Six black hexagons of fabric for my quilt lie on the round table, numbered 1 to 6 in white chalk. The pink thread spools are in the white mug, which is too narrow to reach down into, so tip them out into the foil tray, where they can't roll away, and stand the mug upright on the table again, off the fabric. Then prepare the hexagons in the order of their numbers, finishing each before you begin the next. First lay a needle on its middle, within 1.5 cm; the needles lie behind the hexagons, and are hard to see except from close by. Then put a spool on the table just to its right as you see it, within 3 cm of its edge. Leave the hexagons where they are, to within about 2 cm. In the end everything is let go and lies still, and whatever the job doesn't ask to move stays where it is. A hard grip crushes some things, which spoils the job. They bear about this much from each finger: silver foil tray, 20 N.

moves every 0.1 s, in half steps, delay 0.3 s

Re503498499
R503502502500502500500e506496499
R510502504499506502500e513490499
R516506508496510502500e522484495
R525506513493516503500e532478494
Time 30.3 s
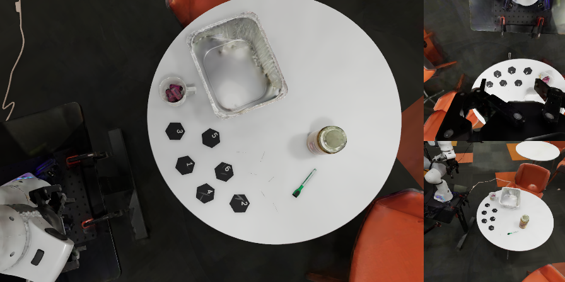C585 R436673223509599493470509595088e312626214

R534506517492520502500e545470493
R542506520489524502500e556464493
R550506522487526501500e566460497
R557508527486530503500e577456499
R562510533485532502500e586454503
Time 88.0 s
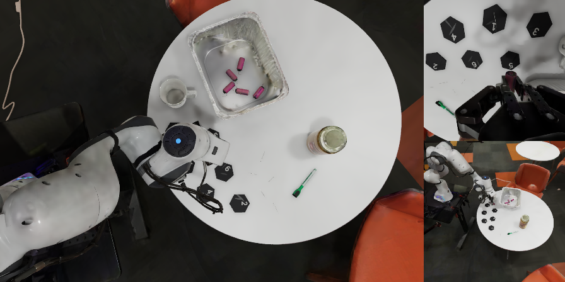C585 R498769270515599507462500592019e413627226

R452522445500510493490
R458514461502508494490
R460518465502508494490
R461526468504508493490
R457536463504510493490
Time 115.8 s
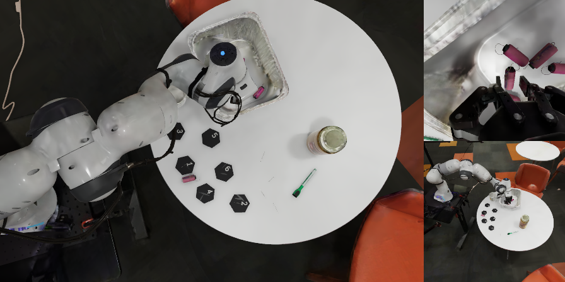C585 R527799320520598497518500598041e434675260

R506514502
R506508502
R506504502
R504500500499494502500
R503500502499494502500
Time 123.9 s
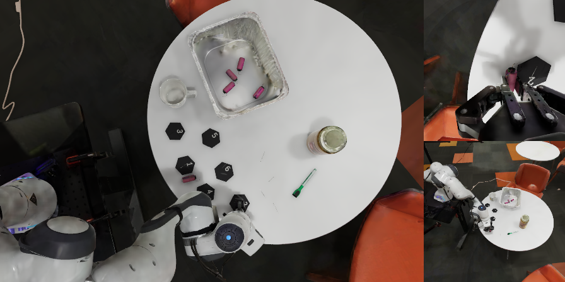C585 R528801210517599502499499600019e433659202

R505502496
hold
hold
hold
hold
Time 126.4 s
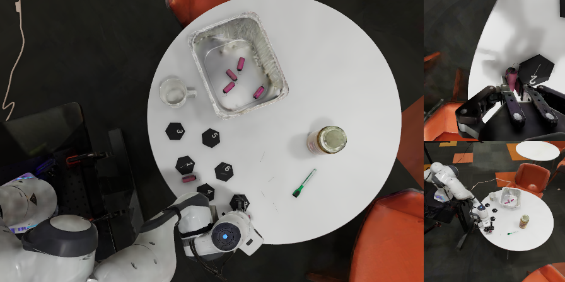C585 R529802210521598501499500600019e433660202

R500502500500500500514
R500502500500500500513
R500502500500500500513
R502502501500500500506
R502502501
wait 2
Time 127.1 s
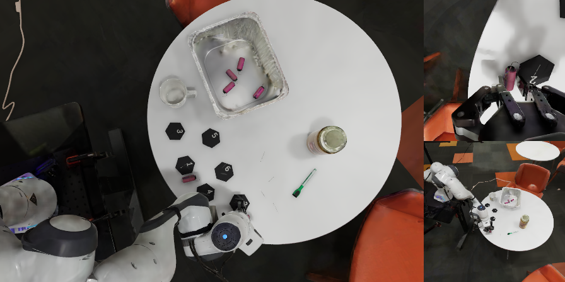C585 R529802210520598501499500600032e433659202

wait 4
R502482501
R502464501
R506430506501506503505
R507402512501514506505
R508416524504530509500
R508440531506540513500
R511472538506548516500
R517494544508550517500
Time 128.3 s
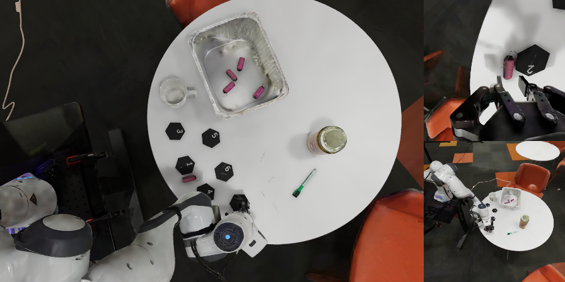C585 R532792210522598499504500600037e432656204

R526504541507552514500
R534508536506554513500
R540514535506554513500
R541518536507554514500
R543520537507554514500
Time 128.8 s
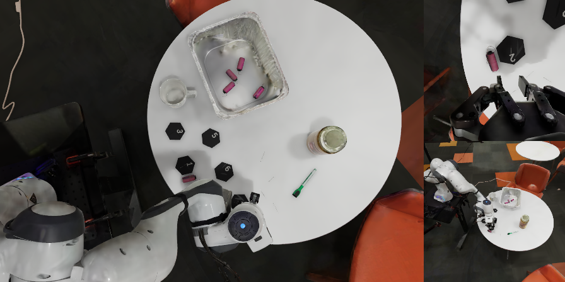C585 R534787217515599498531497595037e432653209

R545520538507554514500
R545520538507554514500
R546520539507554514500
R541528536506548513500
R536536530507538512500
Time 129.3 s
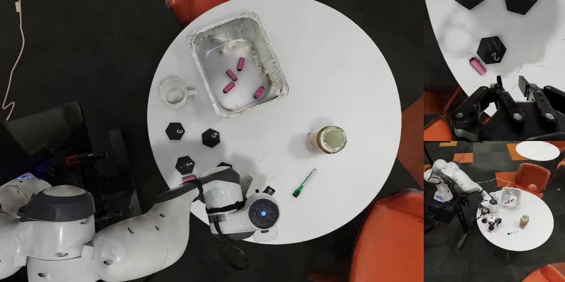C585 R540787224507600498564497577037e436658216

R529540525506530509500
R523536517505520508500
R514534511505514508500
R511530509504508505500
R506530509504504505500
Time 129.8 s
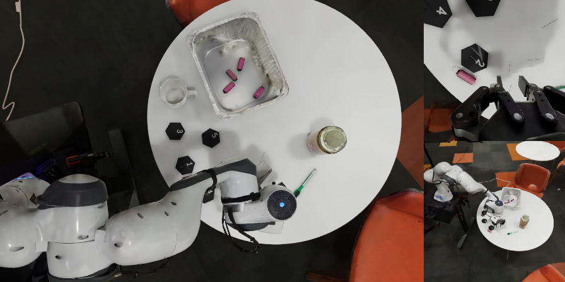C585 R544789228502600499579499561037e439665220

R505530508504504505500
R505532508504504505500
R505526508504502505500
R504520509504502505500
R504516509
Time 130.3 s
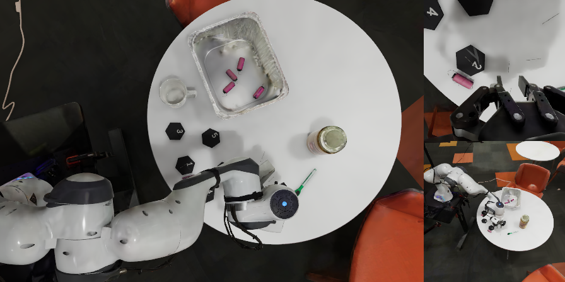C585 R545793228502600499582500558037e440670221

R504512509
R504512509
R501512510
R502512508
R502510504
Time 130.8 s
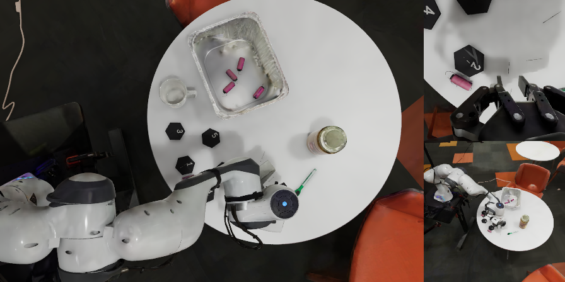C585 R546795228501600499582500557037e441672221

R502506501
hold
hold
R498496499
R498496499
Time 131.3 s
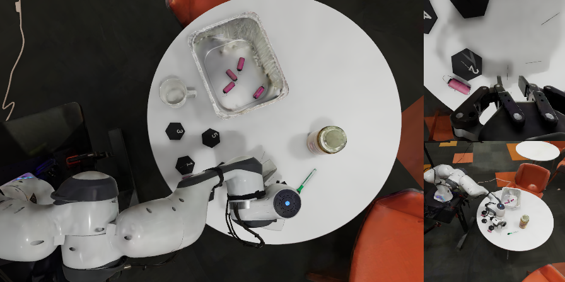C585 R546797230499600500583500556037e441674222

R497496501
R497498501
R497498501
R497498501
R497498501
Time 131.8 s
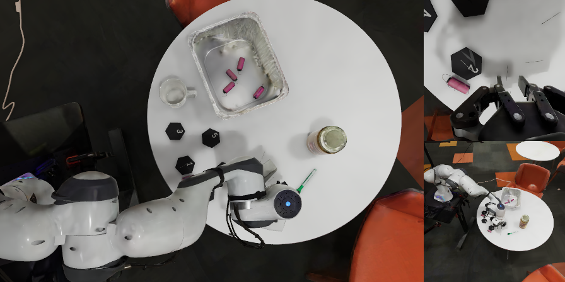C585 R546796230499600500582500557037e441674222

R497498501
R497498501
R497498501
R497498501
R497498501
R497498501
R497498501
R499502502501500498500
R501508503
R504514505500500496500
R506518506
R509524508500500493500
R512526508501500491500
R513530506501500491500
R512532503500500493500
R513534501500500493500
R515530502500500493500
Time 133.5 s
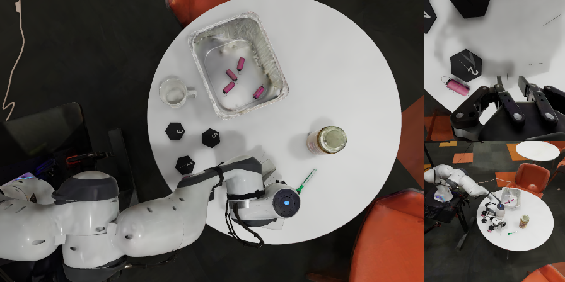C585 R546798230500600501582500557037e441675222

R516528501500500493500
R519528500498500492500
R519526500498500492500
R522526500498500492500
R520526498498500492500
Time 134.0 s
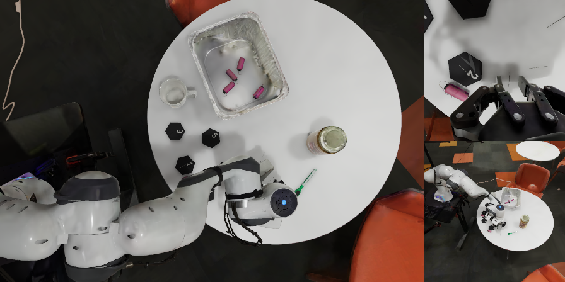C585 R545801231499600501582500557037e442676222

R522526500498500492500
R523524498498500492500
R523524498498500492500
R523524498498500492500
R524524499498500492500
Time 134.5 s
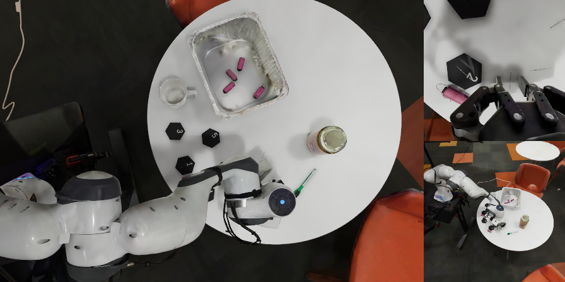C585 R544803231500600501582500557037e442677222

R524524499497500493500
R500500500500500500500
R500500500
hold
hold
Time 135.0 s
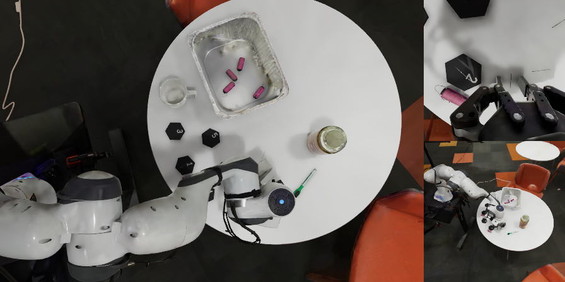C585 R545804231500600501582499557037e442678222

R500502500
R500504500
R500504500500500500463
R500504500500500500463
R500506500500500500466
R500502500500500500476
R500502500500500500485
R500502500500500500494
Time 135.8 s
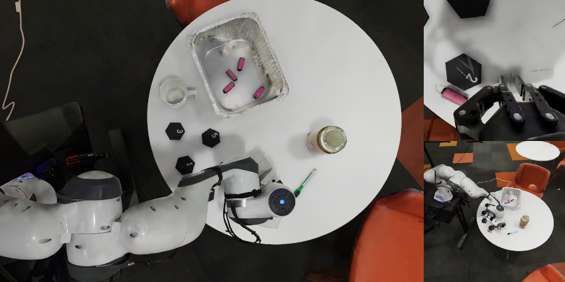C585 R544804231500600501582500557016e442678222

hold
hold
hold
hold
hold
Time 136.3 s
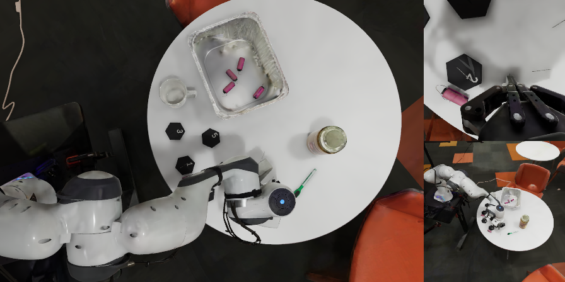C585 R544804231499600501582500557001e442677222

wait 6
R500482500
R500464500
R488428507501496498500
R476396515500490500500
R447404530500480500500
R422424545501472503500
R408450548501468503500
R402472549500464500500
R404482550499462497500
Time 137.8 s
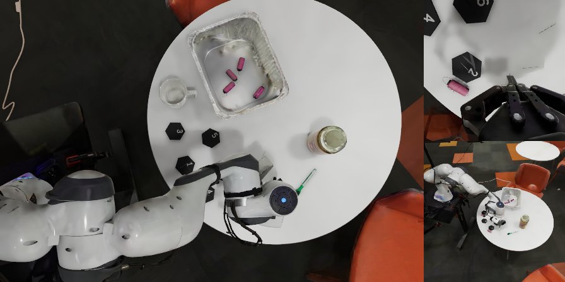C585 R542792234500600501578499563001e440668222

R409486546499464494500
R411486547499462494500
R412484548499462494500
R418482547499462494500
R417480549502462494500
